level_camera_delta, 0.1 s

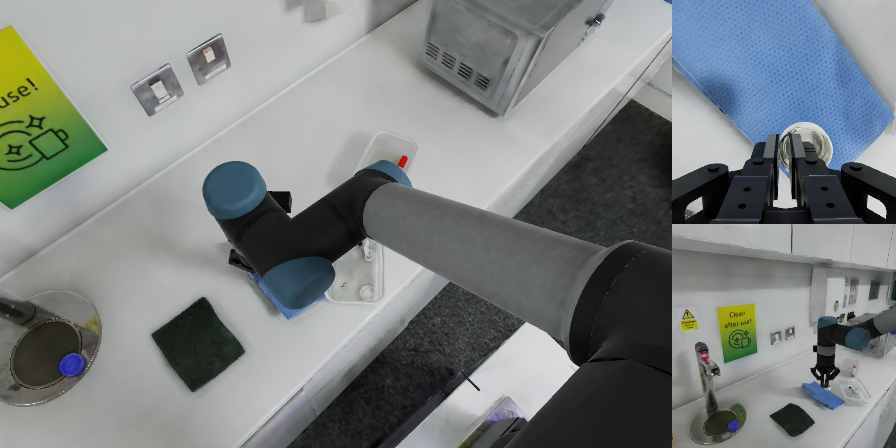R -118 731 287, 4 100 1, 100 -4 -4, 6. Camera 832, -1 88 47, 100 1 0

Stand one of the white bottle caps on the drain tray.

R382506467501500508494
